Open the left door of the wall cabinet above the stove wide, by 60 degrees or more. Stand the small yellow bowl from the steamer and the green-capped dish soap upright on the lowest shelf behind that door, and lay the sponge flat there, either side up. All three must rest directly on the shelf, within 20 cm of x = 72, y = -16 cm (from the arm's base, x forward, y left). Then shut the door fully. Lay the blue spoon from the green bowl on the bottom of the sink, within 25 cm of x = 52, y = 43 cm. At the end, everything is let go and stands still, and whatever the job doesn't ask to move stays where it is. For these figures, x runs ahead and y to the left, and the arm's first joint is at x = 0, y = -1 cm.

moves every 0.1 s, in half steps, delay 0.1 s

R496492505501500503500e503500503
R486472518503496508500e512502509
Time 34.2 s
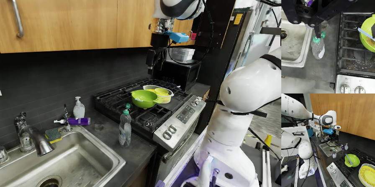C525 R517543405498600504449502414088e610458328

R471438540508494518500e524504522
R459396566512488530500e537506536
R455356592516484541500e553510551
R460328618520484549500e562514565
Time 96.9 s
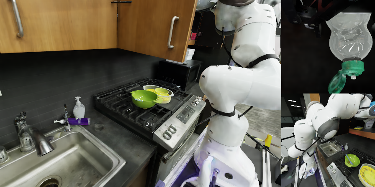C525 R446469509406509532532500595088e583471407

R501502496
R501502496
R501502496
R501502496
R501504496
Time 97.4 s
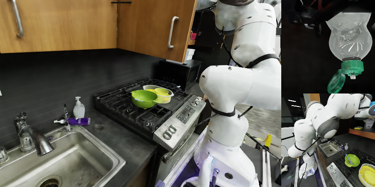C525 R446469509406510532532499595088e583471406

R500504496
R526502482
R553500469
R580496456
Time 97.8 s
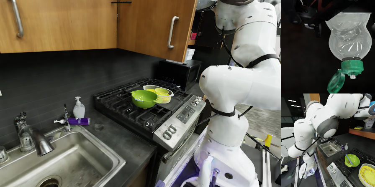C525 R447469509406510532532500595088e584470405

R572496460
R577502453499492491460
R575508446498488482460
R585510441495486474460
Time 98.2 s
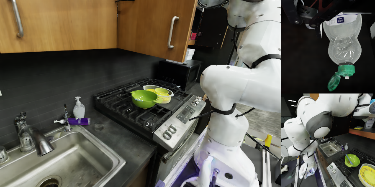C525 R457468505405512530531501595081e592466400

R568510452495490479460
R570520452495490474465
R569528450494488472474
R575528446495486470484
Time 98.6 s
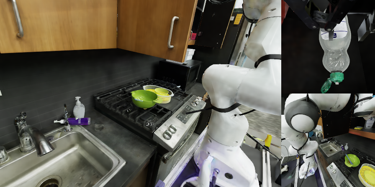C525 R468468499405522524524500597043e597460389

R566522457495490474493
R560518461495492479500
R549516463498492482500
R543512463500490485500
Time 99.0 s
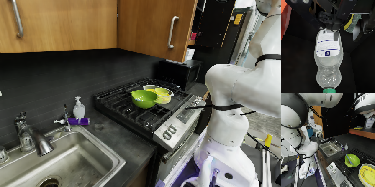C525 R478471494408535518520501598032e598457381

R539508466499492487500
R533504470499492491500
R528502472500494494500
R523500475500494494500
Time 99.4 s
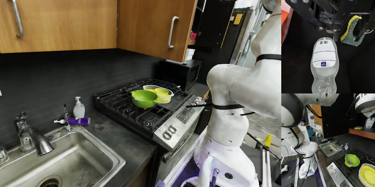C525 R484474491410542515517501599032e600456378

R521498474500494494500
R521496474500492496500
R520496476501494496500
R517492479501494498500
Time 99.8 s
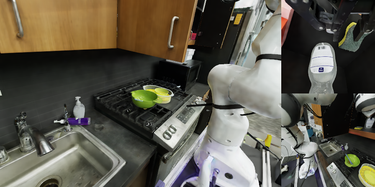C525 R486475489412545513515501599032e601456376

R512490481
R507490481
R505488483
R504488484
